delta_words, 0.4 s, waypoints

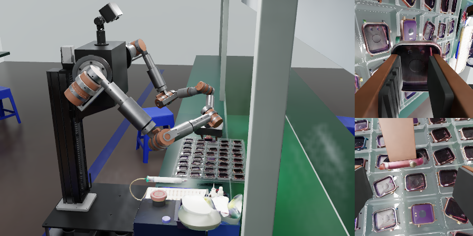R 171 750 1765, 13 74 66, 97 3 -23, 67. L 171 773 1820, -7 70 -71, -8 -71 -70, 19. Camera 874, 0 34 94, 100 0 0

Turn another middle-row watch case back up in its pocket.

R left 3 up 1 away 9 tipaway 2 ccw 7 tipright 3 close 1 L open 11
